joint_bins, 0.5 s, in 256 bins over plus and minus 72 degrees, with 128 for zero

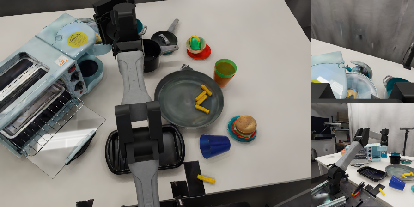R joints 1 142 131 -5 -27 -7, 687 82 201, 85 46 -25, 48 -88 -1, 31. Camera 3 8 830, 51 -8 -86, -13 -99 1

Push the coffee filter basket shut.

126 130 135 130 132 132 76
